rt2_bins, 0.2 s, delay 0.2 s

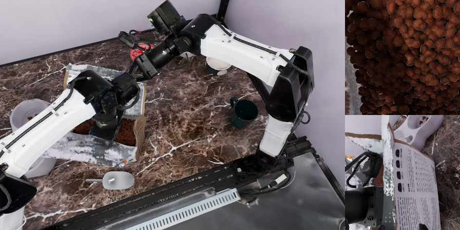R 321 -47 260, -4 85 -52, 65 -38 -66, 31. L 226 63 144, 4 14 -99, 84 -54 -4, 13. Camera -72 -34 790, 41 -15 -90, -32 -95 1

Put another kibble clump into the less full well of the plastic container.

0 128 128 128 128 128 128 170 128 128 127 129 128 128 188
